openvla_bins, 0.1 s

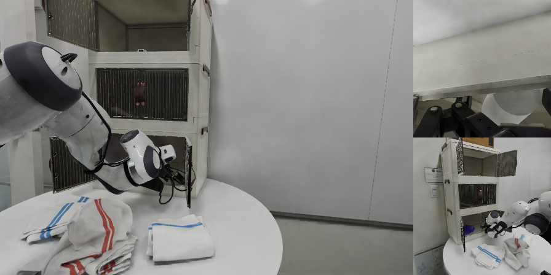R -140 200 909, 36 61 71, -85 -10 51, 83. Camera 347, 3 -99 -12

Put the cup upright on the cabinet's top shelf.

128 128 128 128 128 128 123
